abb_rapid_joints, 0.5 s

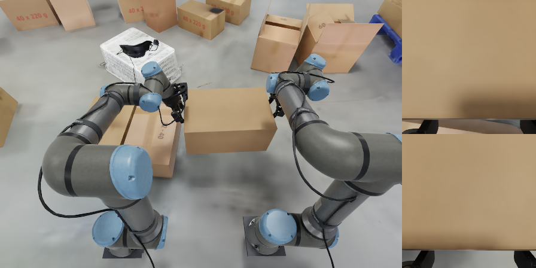R joints -94 -102 -96 -76 111 262, 542 -382 409, -2 38 -93, 100 5 0, 87. L joints -92 -97 -103 -67 70 84, 520 55 404, 1 -37 -93, -100 -5 0, 88. Camera -153 -23 1222, 56 -1 -83, -1 -100 0
T_ROB_R: MoveAbsJ [-94.2,-102.0,-95.5,-76.3,110.5,261.9], vmax, fine, tool0;
T_ROB_R: g_MoveTo 87.4;
T_ROB_L: MoveAbsJ [-92.3,-97.3,-103.2,-67.0,70.1,83.8], vmax, fine, tool0;
T_ROB_L: g_MoveTo 87.6;

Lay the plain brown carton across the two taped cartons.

T_ROB_R: MoveAbsJ [-90.5,-101.0,-96.8,-74.5,110.8,266.2], vmax, fine, tool0;
T_ROB_R: g_MoveTo 87.6;
T_ROB_L: MoveAbsJ [-88.8,-96.4,-103.3,-68.7,69.6,88.1], vmax, fine, tool0;
T_ROB_L: g_MoveTo 87.3;
